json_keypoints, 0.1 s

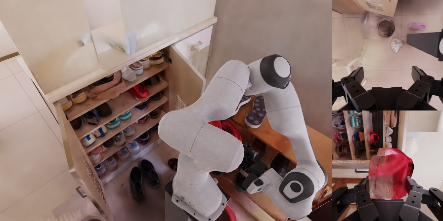R -29 -557 72, 98 -19 0, 0 0 100, 59. L 337 305 314, 1 -1 -100, -100 2 -1, 85. Camera -192 0 862, 49 -45 -75, -68 -74 0
{"right": {"points": [-146.6, -535.2, 71.8, -28.6, -557.6, 32.4, -28.7, -557.3, 111.7]}, "left": {"points": [336.2, 305.9, 433.6, 284.4, 305.9, 313.3, 389.3, 304.3, 313.9]}}

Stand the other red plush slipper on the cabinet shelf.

{"right": {"points": [-113.7, -535.5, 63.5, 4.9, -553.6, 43.9, 5.0, -553.7, 82.8]}}
